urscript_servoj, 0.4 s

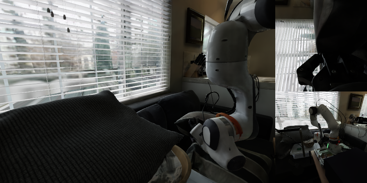R joints 38 45 -10 -139 -108 99 97, 490 -36 21, 74 -67 -7, -4 6 -100, 29. Camera 217 695 376, 66 -72 -20, -74 -67 -2
servoj([0.6614, 0.7915, -0.1795, -2.4268, -1.8936, 1.7261, 1.6967])
rq_move(171)

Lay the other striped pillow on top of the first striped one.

servoj([0.6680, 0.9080, -0.0900, -2.3357, -1.8626, 1.7240, 1.8218])
rq_move(255)
